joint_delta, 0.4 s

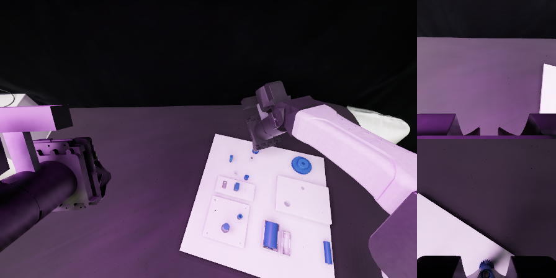R joints 14 133 112 -45 0 0, 492 -129 33, 38 10 -92, 24 -97 0, 13. L joints -1 72 72 -42 -1 0, 335 248 232, 74 0 -67, 0 -100 0, 25. Camera 208 49 547, 54 -3 -84, -5 -100 0

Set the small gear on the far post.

R500496502496500500515 L500500500500500500499
